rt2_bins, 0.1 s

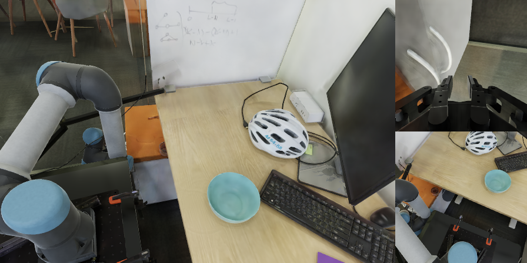R 593 -150 -284, 52 -28 -80, 9 96 -28, 26. Camera -326 -231 740, 62 -28 -73, -32 -94 8

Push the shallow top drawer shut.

0 128 127 128 128 128 128 178
